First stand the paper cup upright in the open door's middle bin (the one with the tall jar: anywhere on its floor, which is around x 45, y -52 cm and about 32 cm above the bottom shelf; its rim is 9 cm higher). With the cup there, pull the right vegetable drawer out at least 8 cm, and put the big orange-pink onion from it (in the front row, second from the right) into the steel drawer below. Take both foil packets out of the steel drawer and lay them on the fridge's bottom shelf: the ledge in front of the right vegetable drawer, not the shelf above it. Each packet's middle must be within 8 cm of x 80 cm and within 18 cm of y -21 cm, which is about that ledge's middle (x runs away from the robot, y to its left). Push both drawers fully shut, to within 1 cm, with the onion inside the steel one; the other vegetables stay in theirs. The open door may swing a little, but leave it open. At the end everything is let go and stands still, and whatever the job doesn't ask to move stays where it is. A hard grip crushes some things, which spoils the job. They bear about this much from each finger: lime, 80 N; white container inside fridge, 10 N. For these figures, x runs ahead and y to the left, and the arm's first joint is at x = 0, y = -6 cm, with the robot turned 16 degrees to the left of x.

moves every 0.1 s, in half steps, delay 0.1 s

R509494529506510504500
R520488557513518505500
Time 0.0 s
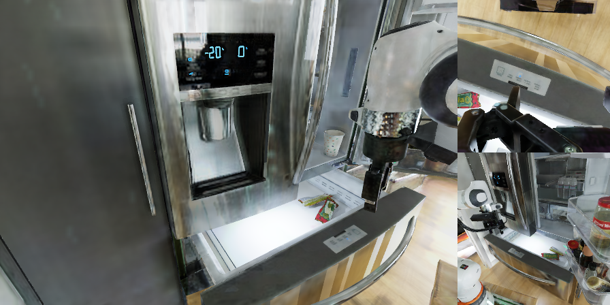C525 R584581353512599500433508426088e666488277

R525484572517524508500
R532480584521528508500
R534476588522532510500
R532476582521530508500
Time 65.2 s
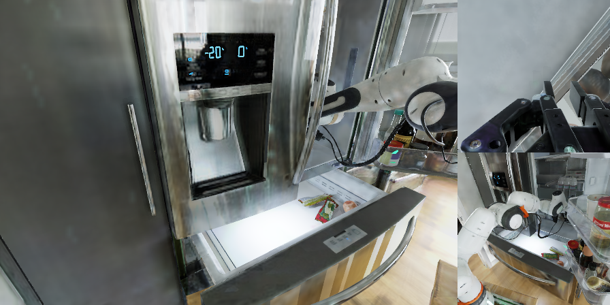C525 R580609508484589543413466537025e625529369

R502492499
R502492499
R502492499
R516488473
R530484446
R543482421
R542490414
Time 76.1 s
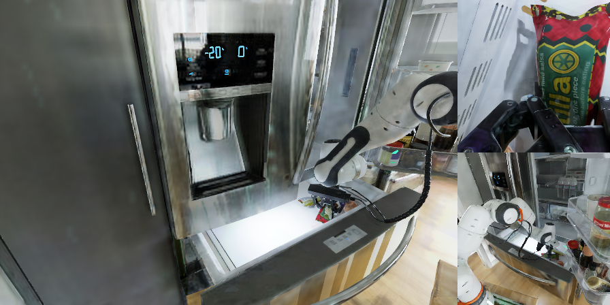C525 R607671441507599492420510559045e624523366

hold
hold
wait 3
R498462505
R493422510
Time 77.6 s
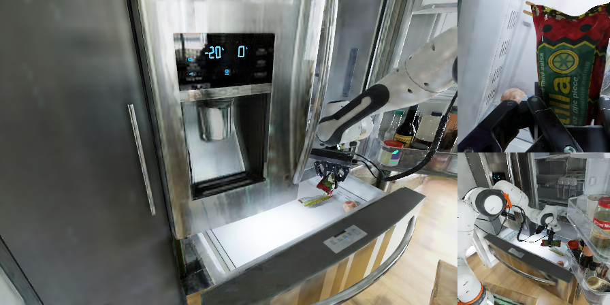C525 R606631446507599492427510568044e628505352

R470372540498528505490
R460390556499530507490
R449426575499528507490
R442456589501526506490
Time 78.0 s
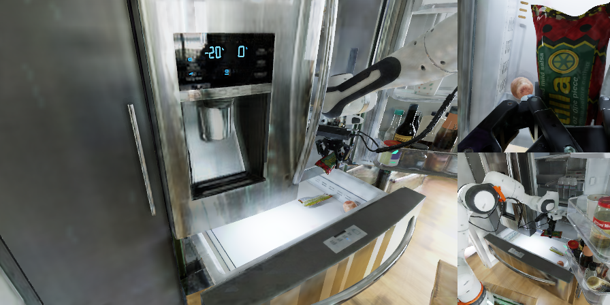C525 R604610450505600492438510578044e629501347

R441480591501522506490
R436504600501520506490
R434518605499520507490
R431522612499520507490
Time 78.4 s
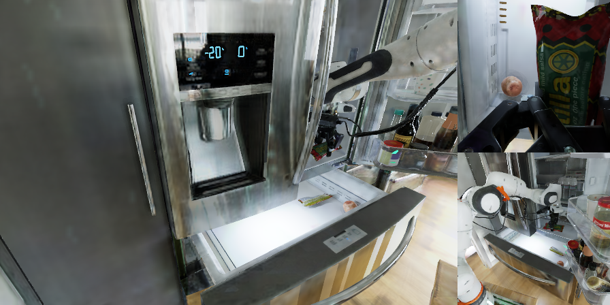C525 R598602459503600493447508585044e627506352

R445524590499514507490
R446538589501512506490
R449550581501510506490
R456550571501508506490
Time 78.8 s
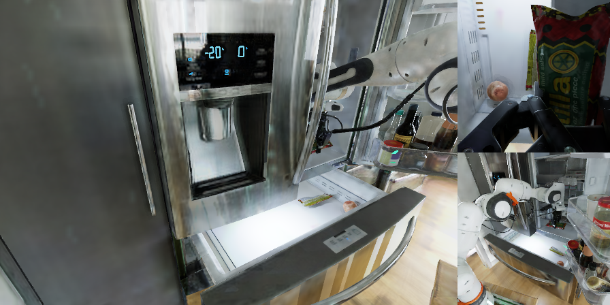C525 R592604469501600493455507589044e624516360

R463558559498504505490
R471560547498502505490
R476558538499500507490
R478552532499500507490
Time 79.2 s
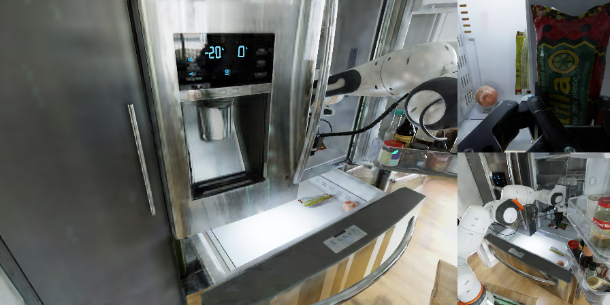C525 R589610475502600493457507590044e622525366

R480544529499500507490
R483534525501500506490
R485532520502500508490
R486532517500500509490
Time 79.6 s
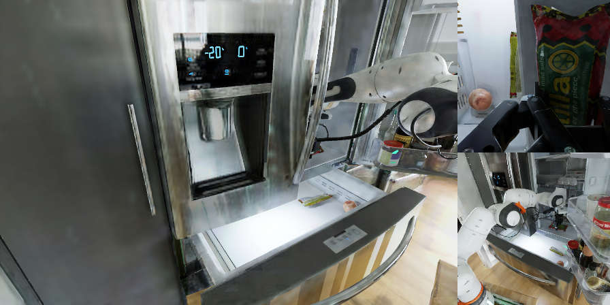C525 R588615477502600492457508590044e621530368

R488534517500500509490
R486536517502500508490
R487534519502500508490
R487528519502500508490
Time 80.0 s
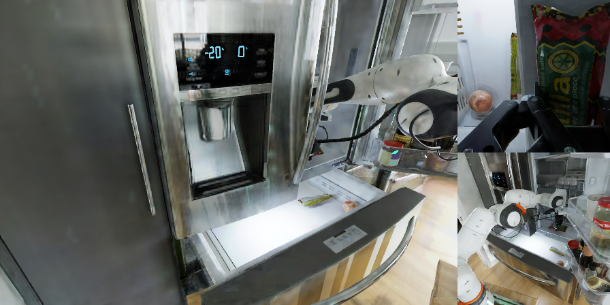C525 R588617477502600491457509590044e621531369

R486524522503500507490
R486522522503500507490
R486520522504500509490
R486520522504500509490
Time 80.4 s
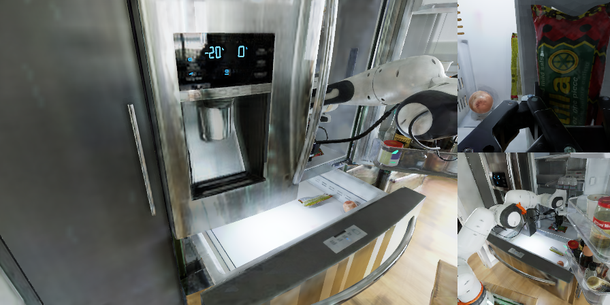C525 R587618476502600491457509590044e621532369

R489518518503498507490
R493514514
R498508510
R500500504
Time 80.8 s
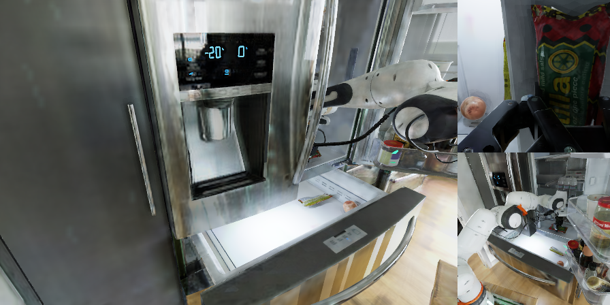C525 R586620479499600493458506591044e621534370

R501496502
hold
hold
R500500496
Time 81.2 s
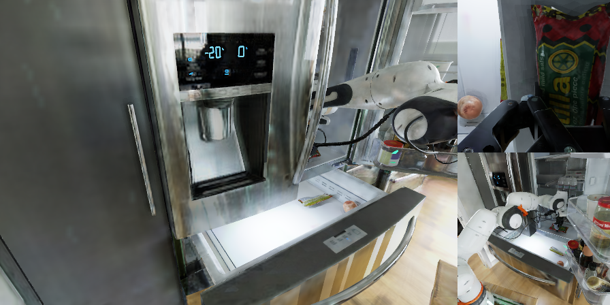C525 R586620480499600493457505590044e621535370

R500500496
R500500496
R500500496
R500500496
R500500496
R500500496
R500500496
R500500496
R500500496
R500500496
R503500497
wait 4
R501496497500502500531
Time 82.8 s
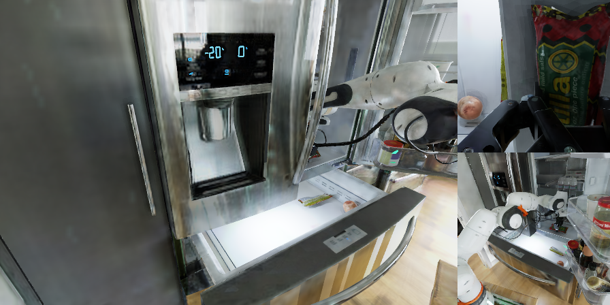C525 R586620479498600493456506590044e621535370

R501496497500502500531
R499496498500502500531
R499496498500502500523
R499498498500502500513
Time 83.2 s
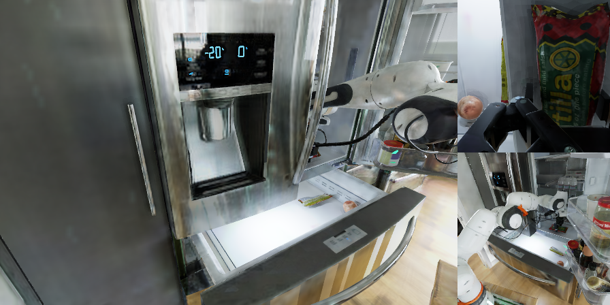C525 R586620479498600493456506590066e621534370

hold
hold
hold
hold
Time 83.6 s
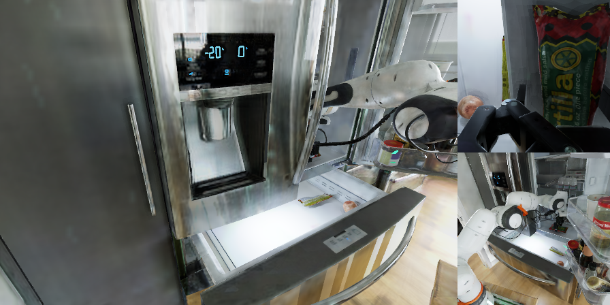C525 R586620479498600493456506590075e621534370

hold
hold
hold
hold
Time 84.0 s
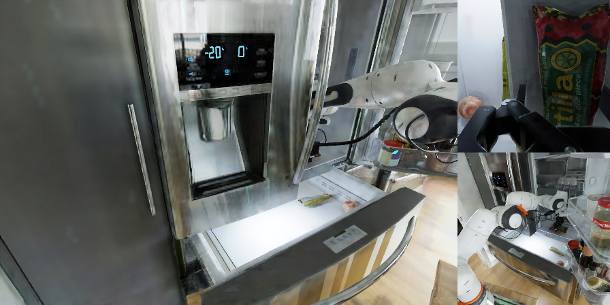C525 R586620479498600493457506590075e621534370

R500464504
R501428506
R515412493506500504500
R530412479510500507500
